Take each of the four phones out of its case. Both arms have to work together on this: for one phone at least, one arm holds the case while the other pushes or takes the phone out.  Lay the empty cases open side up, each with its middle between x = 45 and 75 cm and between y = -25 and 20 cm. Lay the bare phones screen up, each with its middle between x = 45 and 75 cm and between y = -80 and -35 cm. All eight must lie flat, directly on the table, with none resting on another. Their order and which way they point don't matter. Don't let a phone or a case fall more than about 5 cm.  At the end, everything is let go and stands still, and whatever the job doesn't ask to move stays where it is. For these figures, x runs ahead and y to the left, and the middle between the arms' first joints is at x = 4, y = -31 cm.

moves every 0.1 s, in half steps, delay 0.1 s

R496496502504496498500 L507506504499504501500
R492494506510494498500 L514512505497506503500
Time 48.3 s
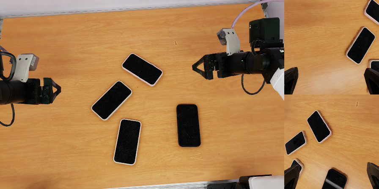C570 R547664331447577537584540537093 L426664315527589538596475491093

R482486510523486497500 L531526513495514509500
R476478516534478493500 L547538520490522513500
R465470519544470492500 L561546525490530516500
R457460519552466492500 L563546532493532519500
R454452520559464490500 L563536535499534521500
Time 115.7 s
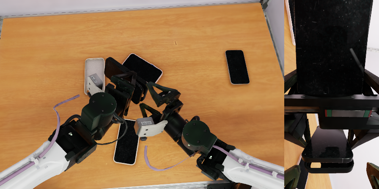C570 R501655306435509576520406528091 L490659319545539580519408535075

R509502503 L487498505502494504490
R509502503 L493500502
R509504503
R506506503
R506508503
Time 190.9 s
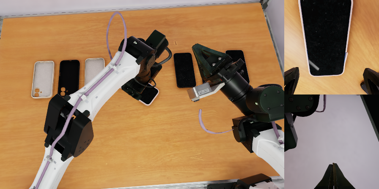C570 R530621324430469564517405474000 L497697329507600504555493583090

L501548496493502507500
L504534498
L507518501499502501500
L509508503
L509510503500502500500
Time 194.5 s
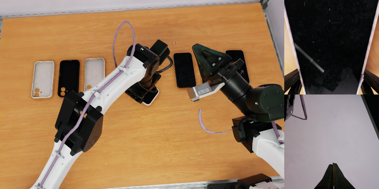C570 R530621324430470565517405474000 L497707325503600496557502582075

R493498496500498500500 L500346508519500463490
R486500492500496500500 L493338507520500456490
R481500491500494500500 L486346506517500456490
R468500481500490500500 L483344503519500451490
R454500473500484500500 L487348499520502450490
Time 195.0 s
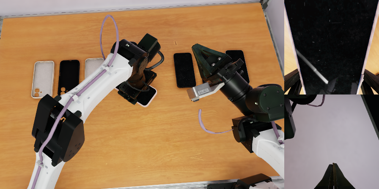C570 R529621324429470564518405475000 L494691322518598496557493582075

R450498469500482500500 L490360490519504451490
R447500466500480500500 L490356485521506451490
R445500462500480500500 L491354483523506450490
R445500462500480500500 L490362482523506453490
R445500459500480500500 L488360478524506451490
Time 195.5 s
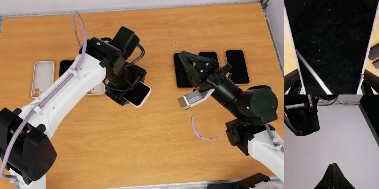C570 R520621318422470555521405477000 L490676315537593496555482581075

R447500457500480500500 L487362473526508450490
R451500459500480500500 L487370471524508454490
R451500456500480500500 L485368466526508453490
R451500456500480500500 L488366464529510453490
R452500455500480500500 L488376461526510455490
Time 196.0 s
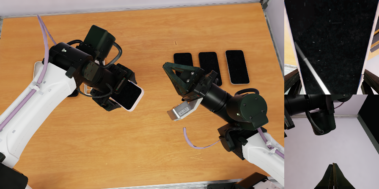C570 R511621311416470545523405480000 L486663307554584498553468579075

R452500452500480500500 L488374458529510455490
R453500450500480500500 L486372454529510455490
R456500453500480500500 L485382452527510457490
R456500450500480500500 L485378449527510457490
R458500449500480500500 L484380444529512458490
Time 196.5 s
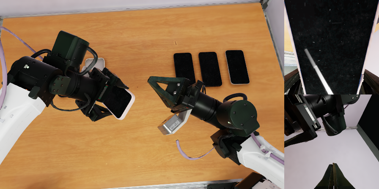C570 R502621302411470535526405483000 L482649299567574502549454574075

R459500450500480500500 L486388442527512460490
R459500447500480500500 L484390435526512461490
R460500446500480500500 L484390430526514461490
R463500446500480500500 L484394432525514463490
R463500443500480500500 L484394427526514461490
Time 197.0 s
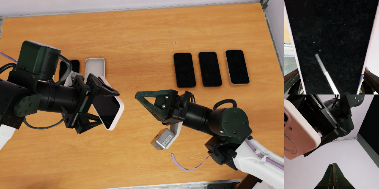C570 R495621292407470523528405486000 L479636289578562504544440567075

R463500440500478500500 L482394423526514461490
R466500446500480500500 L486406431525514465490
R467500441500480500500 L490414438523512470490
R470500441500480500500 L495428451522512474490
R470500444500480500500 L496438460519510477490
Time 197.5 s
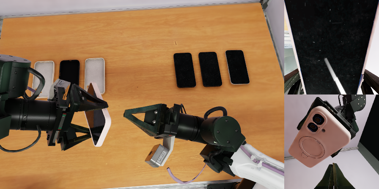C570 R489621282405470511529405490000 L476626280585552505538431561075

R476502450500482500500 L496446469518508478490
R479500458500486500500 L498452476517506483490
R482500461500488500500 L500456480517506483490
R484500465500488500500 L500458483517504485490
R487500471500490500500 L498458484517504485490
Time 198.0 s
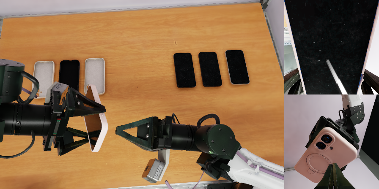C570 R486621274405470502530405493000 L476624278587550504537430560075

R488500478500492500500 L498460484517504485490
R488500478500492500500 L500462486515504487490
R489500476500492500500 L503472491512504490490
R488500475500492500500 L504484501508502494490
R491500480500494500500 L503494508
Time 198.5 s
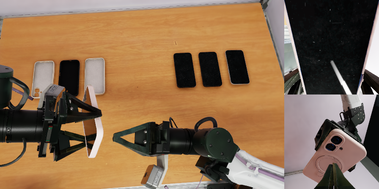C570 R484621271405470499530405494000 L476619275590544505534424555075

R491500486 L502500510
R494500492 L500502508
R494500494 L500504506
R496500493 L499504504
R496500493 L499506504
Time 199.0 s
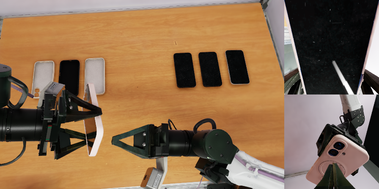C570 R484621270405470498530405494000 L476619276590543506533422554075

R494500494 L500506503
R496500496 L500504503
hold
hold
R500494500
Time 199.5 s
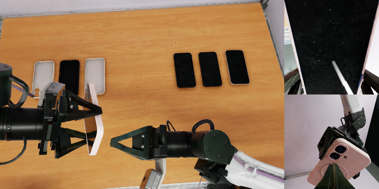C570 R483622269405470498530405495000 L476619276590543506533423554075

R500494500
R500496500
R500494500
R500496500
R500496500
R500496500
R497494500
R493492502
R483486503501498501500
R475484503501496501500
R468484502
R467486499501494501500
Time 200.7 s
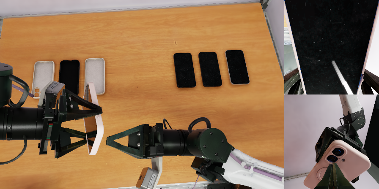C570 R480620270405470496531405495000 L476619277590543506534423554075

R474490498
R483492498
R493494496
R497494497
R500496500
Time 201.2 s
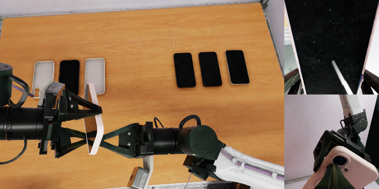C570 R477619269405470494531405495000 L476619277590544506534423554075

R499496501
R499496501
R499496501
R496494502
R492494500501498501500
R482494499500496500500
R474492498
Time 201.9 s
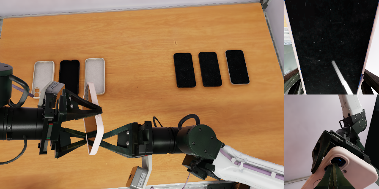C570 R475618270405469494531405495000 L476619277590544507533423555075

R472492495500494500500
R472490492501492501500 L503498497
R476490494501494501500 L503498497
R484488493 L503498497
R483486495 L504496496
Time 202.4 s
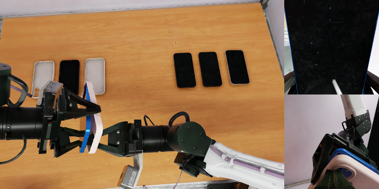C570 R471619270405470492530405496000 L475620277589545508533424555075

R480484495 L506496494
R476484494500494503500 L506496494500506497490
R476484491500494503500 L510496493498506496490
R479484491502494504500 L511498491497508494490
R483484489501494501500 L515498490496510493490
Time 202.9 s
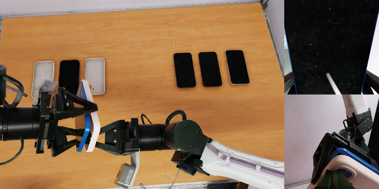C570 R469618270405470492531405496000 L474620278588546512533423555075

R486484489 L517498488496512493490
R487484488 L518498487494512492490
R487484488 L518498487494512492490
R487484488 L520498488494512492490
R487484488 L518498487494512492490
R487484488 L518498487494512492490
R487484488 L518498487494512492490
R487484488 L518498487494512492490
R487484488 L518498487494512492490
R487484488 L518498487494512492490
R487484488 L518498487494512492490
R495486487501496501500 L520498488494512492490
R505490489 L520498488494512492490
R529496489501500501500 L518498487494512492490
R552502492500504500500 L518498487494512492490
R573510492500506500500 L518498487494512492490
R581516499499510499500 L508500494494506494490
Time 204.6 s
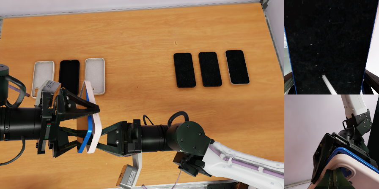C570 R474618268405469492532405495000 L476619276589544506534423554075

R565524507497510497500 L500504503499498499490
R544528509497508494500 L497508509
R532538516490514490540 L502520524507488504490
R532544525486522489540 L507528537514484505490
R539554537477532486540 L511542555521476507490
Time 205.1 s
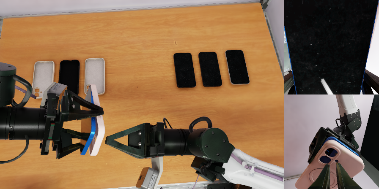C570 R483619270405469499531405494038 L478622277590543504533425557075

R545562551473542485540 L513544570529466511490
R545572560468546484540 L512544586536460512490
R544578567466550484533 L514540596538456512490
R543584571464550483513 L511536604543452510490
R541586573463550484507 L510532609543450510490
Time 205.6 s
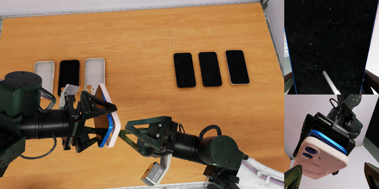C570 R490627279407475527525403499091 L482636284586549517532424556075

R540584571461550485500 L507526612545450507490
R541584570463550487500 L506520613547450506490
R539582570464550488500 L506520616547450506490
R538584567463548490500 L507524617544448506490
R533586567463548490500 L506522619544448506490
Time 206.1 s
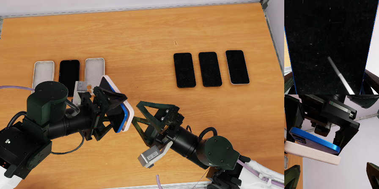C570 R496637291418488557520402509091 L486649296577551539529418550075

R530586561463544490500 L501516615544450506490
R524568545472534492500 L495494598540456502490
R519550538476530496500 L492484589538460500490
R515534531480526500500 L492476581537462499490
R511528529482524502500 L492480575535464501490
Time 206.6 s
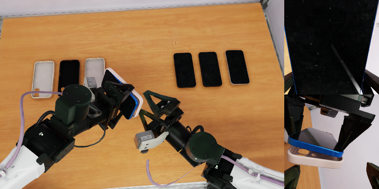C570 R500650300433504574516403520091 L489658307568549555526414545075

R509522525484520502500 L489486567531466499490
R508516518487516502500 L484480557528470499490
R503508514490512504500 L483476553527472498490
R500506511490510507500 L484474551525474499490
R500508511490508504500 L486476550523474499490
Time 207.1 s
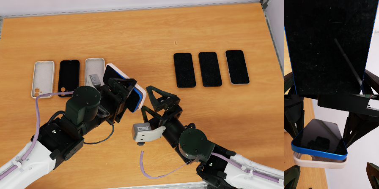C570 R502654304442510581516404523091 L490661313563546563524412541075

R500510508490508504500 L486480547523474499490
R500510508490508504500 L487480546523476499490
R500508508492508506500 L484476543523476499490
R499504504492504506500 L481474537520478500490
R499500501494502506500 L480470533518480498490
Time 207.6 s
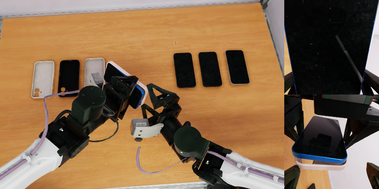C570 R502656306446513583517405526091 L491663315560545566524411539075

R499498499494500506500 L480468530518480498490
R499500499497500506500 L480468530518482498490
R499500499497500506500 L481470529518482498490
L481472526516482498490
L482478522511486500490
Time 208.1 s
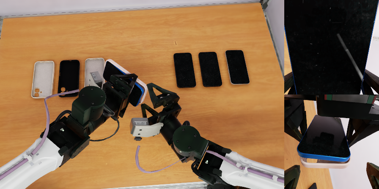C570 R502656306446513583518405527091 L491661317558542570522409536075

L486486514507488501490
L490492510504494501490
L494494506
L499496501
hold
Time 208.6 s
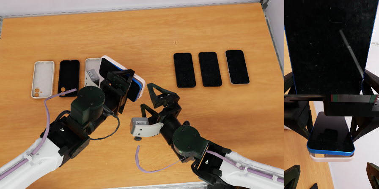C570 R502656306446513583519406527091 L489659319554540574520408534075

hold
hold
hold
hold
hold
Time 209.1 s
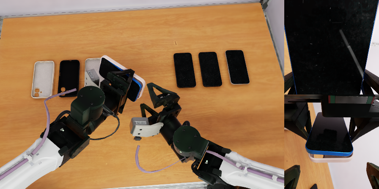C570 R502655306446513583520406527091 L489659319554540574520408534075

R496502502
R492502503
R479500508
R471494513
R472486515
R475482515
R478484512
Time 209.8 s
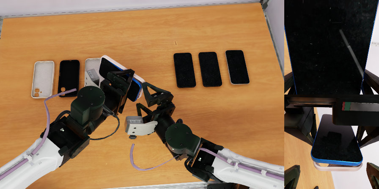C570 R498657308446515583518406528091 L489659319554540574521408534075

R478484512
R478486512
R486484509
R488484510
R486486509
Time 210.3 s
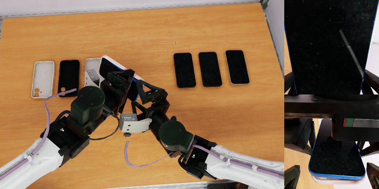C570 R495657309446514583518406528091 L489659319555540574521408534075

R483486512
R488488510
R493486507 L500496500
R499486504 L500496500
R499486504 L500496500
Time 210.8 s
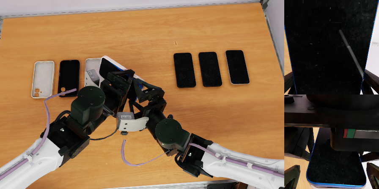C570 R493657310446514583518406528091 L489660319554540574521408534075

R499486504 L500494500
R499486504 L500494500
R499488504 L499494501
R500490503 L500496500
R501494501
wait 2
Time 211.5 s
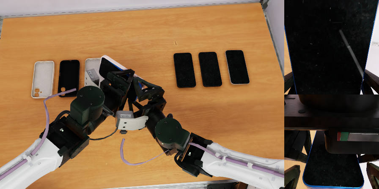C570 R493656310446513583519406527091 L489659319555540574521408534075

hold
R500498500499498499468
R500498500499498499468
R500500500499498499479
R500500500499498499488
R500500500499498499489
